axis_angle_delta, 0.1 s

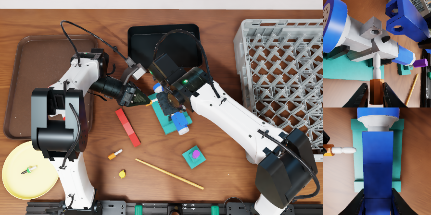R 319 9 134, 23 10 -97, 42 -91 0, 23. L 337 95 99, -15 -85 -51, -63 -31 71, 13. Camera 29 38 898, 34 1 -94, 1 -100 0

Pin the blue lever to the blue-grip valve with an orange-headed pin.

right position: 0.0 0.0 0.0; rotation: 0.84 0.48 -0.23 0.1; gripper: 1.2
left position: 0.3 -0.2 0.3; rotation: -0.81 -0.50 0.30 1.0; gripper: 0.0
